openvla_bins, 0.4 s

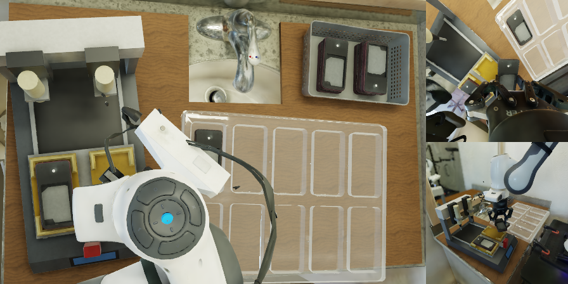R -120 95 717, -23 8 97, 74 66 12, 54. Camera 868, 23 -7 -97

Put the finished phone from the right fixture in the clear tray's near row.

142 138 135 113 133 186 41
